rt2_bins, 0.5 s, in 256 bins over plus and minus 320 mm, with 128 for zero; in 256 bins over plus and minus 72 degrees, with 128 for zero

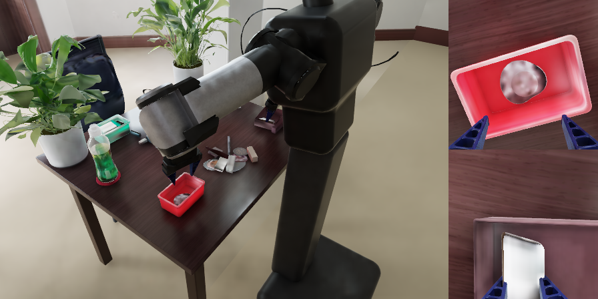R 274 -290 25, 25 21 -94, 19 -97 -16, 28. L 261 291 111, 17 -4 -98, -25 -97 0, 66. Camera -315 841 843, 47 -63 -62, -81 -59 0

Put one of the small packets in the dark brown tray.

0 128 128 128 128 128 128 156 128 128 128 128 128 128 91
